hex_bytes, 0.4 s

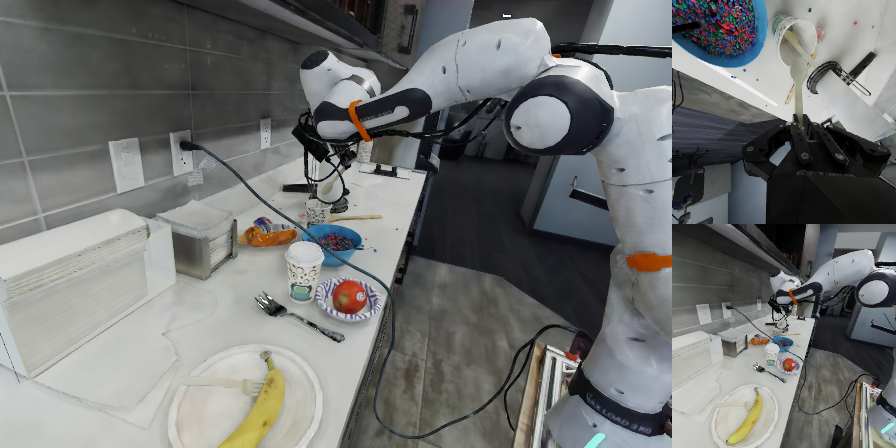R 56 229 974, 32 77 55, -57 -31 76, 15. Camera 484, 5 40 91, 99 -11 0

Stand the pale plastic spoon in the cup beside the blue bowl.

8C988E7CC7A7771723FFB
